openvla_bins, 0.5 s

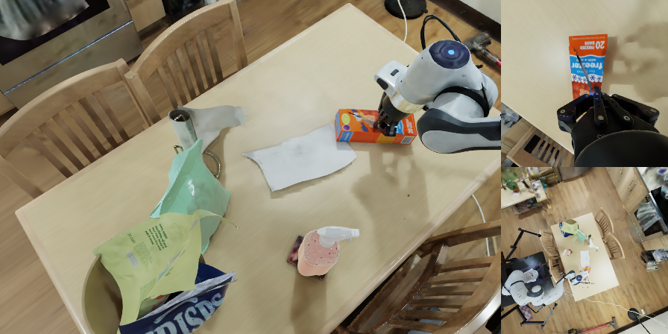R 356 -117 1003, -5 29 96, -8 95 -29, 0. Camera 918, 0 -45 -89

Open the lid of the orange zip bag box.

129 114 129 136 125 130 0
